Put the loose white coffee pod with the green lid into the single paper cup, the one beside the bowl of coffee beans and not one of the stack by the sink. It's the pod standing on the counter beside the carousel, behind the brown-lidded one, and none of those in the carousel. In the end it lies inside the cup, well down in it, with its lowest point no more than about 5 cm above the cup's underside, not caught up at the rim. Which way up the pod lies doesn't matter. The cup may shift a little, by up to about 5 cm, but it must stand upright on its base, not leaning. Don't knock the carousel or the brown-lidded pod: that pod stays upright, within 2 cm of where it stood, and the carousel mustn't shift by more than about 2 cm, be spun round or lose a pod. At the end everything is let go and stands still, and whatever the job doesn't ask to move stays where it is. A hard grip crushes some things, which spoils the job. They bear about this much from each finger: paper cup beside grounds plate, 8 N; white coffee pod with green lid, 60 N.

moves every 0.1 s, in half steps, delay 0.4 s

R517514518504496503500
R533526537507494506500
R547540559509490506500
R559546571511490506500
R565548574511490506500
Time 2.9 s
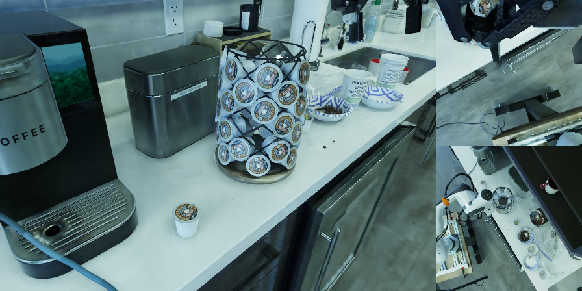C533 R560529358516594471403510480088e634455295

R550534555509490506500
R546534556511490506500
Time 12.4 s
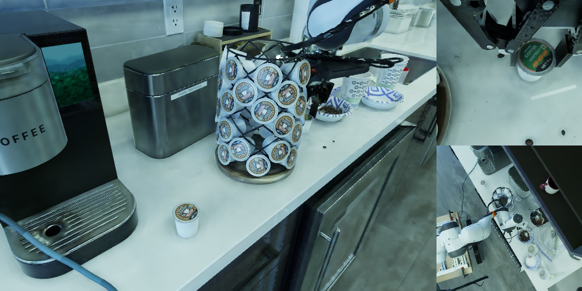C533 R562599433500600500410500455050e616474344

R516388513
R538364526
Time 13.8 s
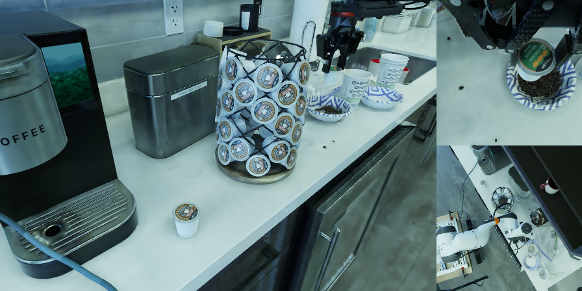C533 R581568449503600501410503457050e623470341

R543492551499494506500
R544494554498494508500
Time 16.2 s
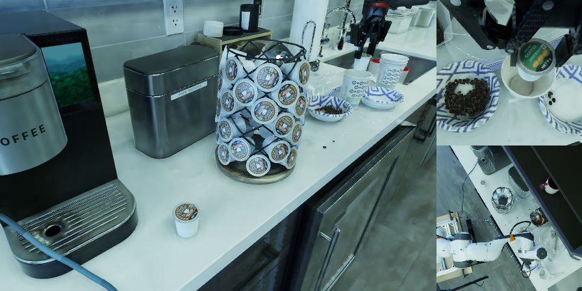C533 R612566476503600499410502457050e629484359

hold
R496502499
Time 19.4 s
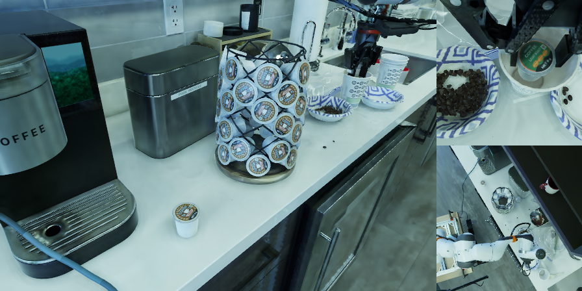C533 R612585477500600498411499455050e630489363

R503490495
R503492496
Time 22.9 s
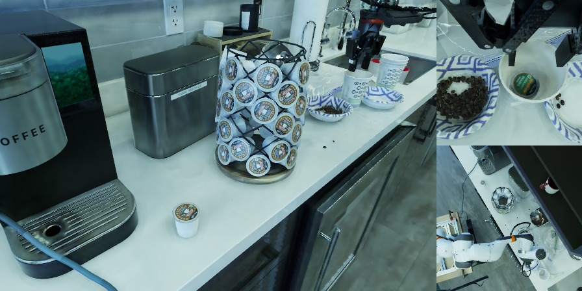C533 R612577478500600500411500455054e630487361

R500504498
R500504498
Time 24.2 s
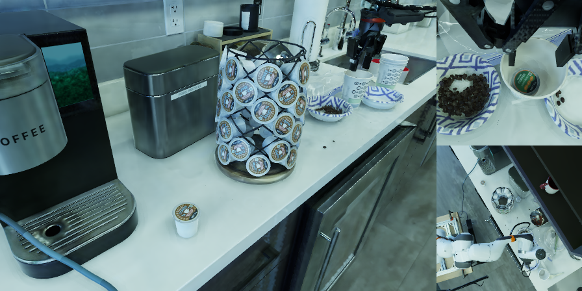C533 R612576477500600499411500455055e630486360

R499452504498500500505
R499486506
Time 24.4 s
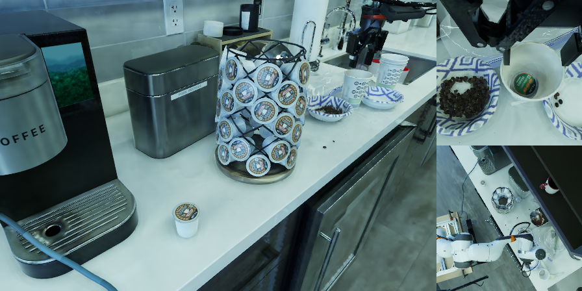C533 R612572477500600500411500455070e630485359

R499504506
R499506506
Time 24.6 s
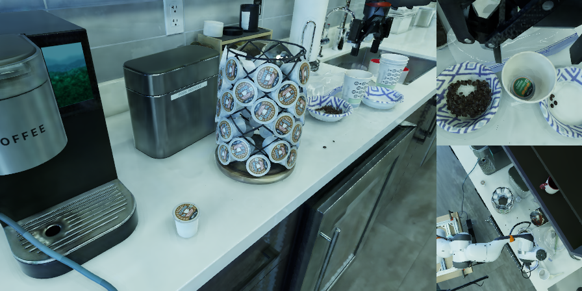C533 R612564476500600500411500455086e630483358

R498506510
R498504510
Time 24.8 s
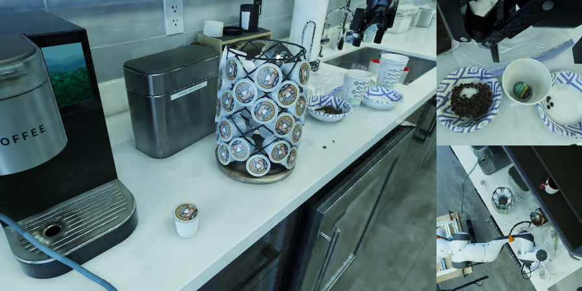C533 R612559476500600501411501455088e630482357

R498502510
R499500506
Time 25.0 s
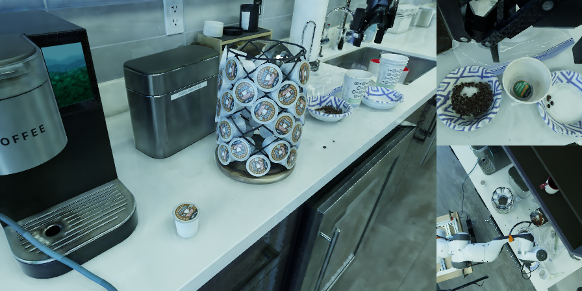C533 R612559476500600500411500455088e630482357

hold
hold
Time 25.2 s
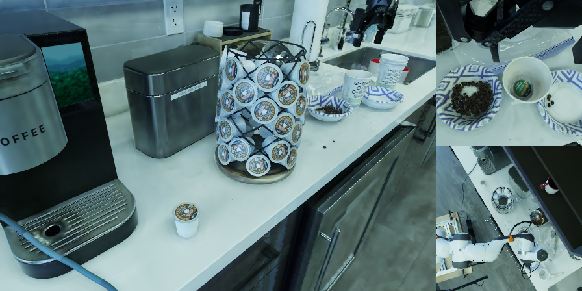C533 R612560476500600499411500455088e630483358

hold
hold
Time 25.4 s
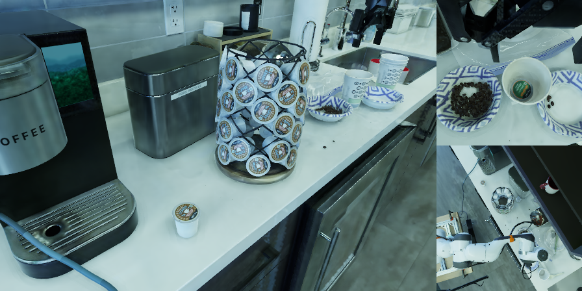C533 R612560477500600499411500455088e630484358

hold
hold
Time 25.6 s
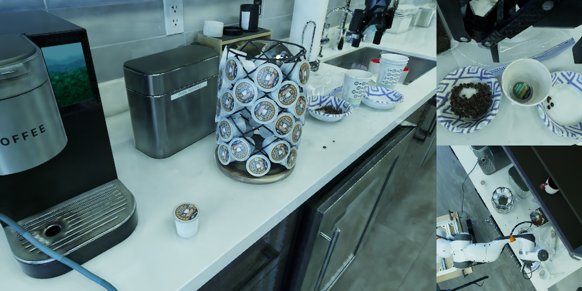C533 R612560477500600499411500455088e630485359

hold
hold
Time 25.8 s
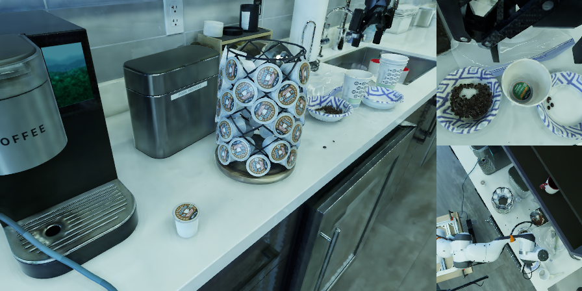C533 R612560477500600499411500455088e630485359

hold
hold
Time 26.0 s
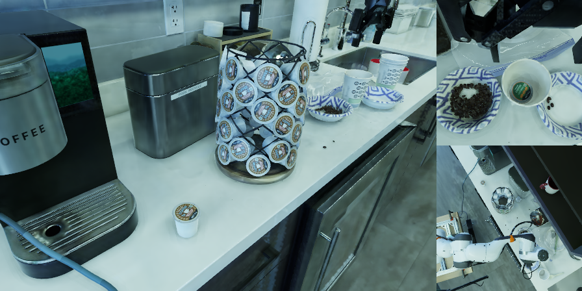C533 R612560477500600499411500455088e630485359

hold
hold
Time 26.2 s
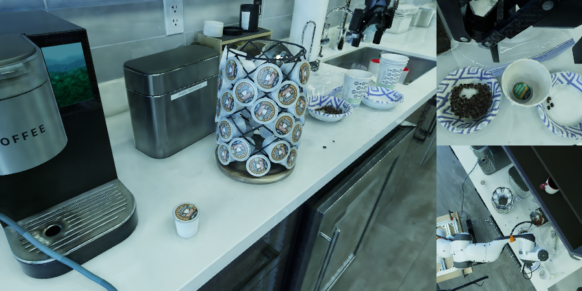C533 R612560477500600499411500455088e630485359

hold
hold
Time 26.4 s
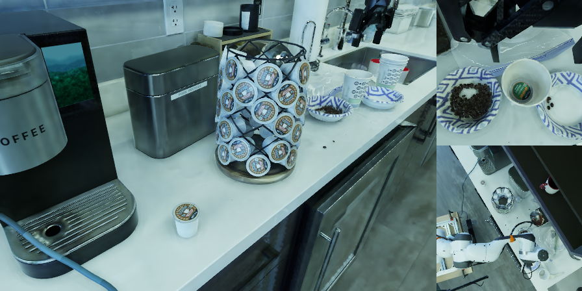C533 R612560477500600499411500455088e630485359

hold
hold
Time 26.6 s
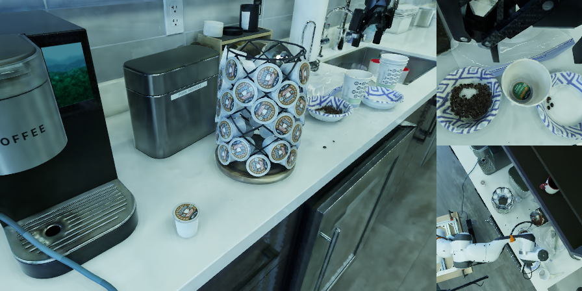C533 R612560477500600499411500455088e630485359

done
